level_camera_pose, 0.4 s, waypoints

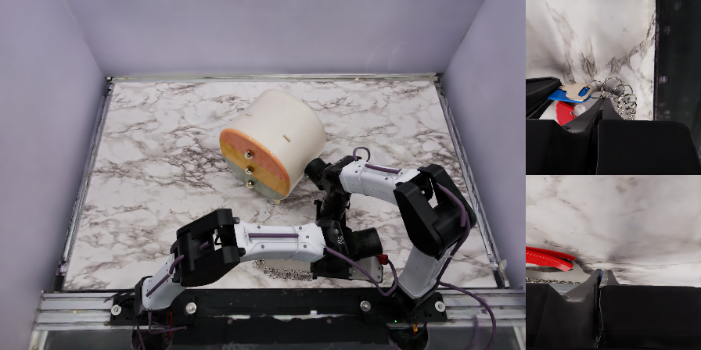R 156 942 321, -11 96 -26, 98 7 -16, 3. L 143 929 261, 20 98 7, -14 10 -98, 2. Camera 965, 0 87 49, 100 0 0
R539735330489596474598507484003 L536732315520598507486510402002

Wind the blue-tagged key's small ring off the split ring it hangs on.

R538736330489595472598507484000 L536732315520598507486510402000
